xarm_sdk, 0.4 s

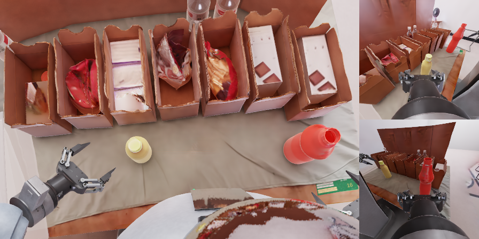R 135 -320 185, 70 39 -60, 48 -88 -1, 100. L 220 240 166, 53 -56 -64, -71 -70 3, 92. Camera 111 47 1170, 19 -1 -98, -4 -100 0
right.set_servo_cartesian([135.1, -320.3, 185.0, -179.3, -53.1, 28.4])
right.set_gripper_position(824)
left.set_servo_cartesian([220.4, 240.2, 166.5, 177.1, -50.4, -43.0])
left.set_gripper_position(761)

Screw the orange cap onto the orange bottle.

right.set_servo_cartesian([142.1, -328.5, 182.1, -179.5, -54.3, 28.8])
left.set_servo_cartesian([243.2, 269.5, 208.8, 178.3, -45.1, -37.5])
left.set_gripper_position(679)
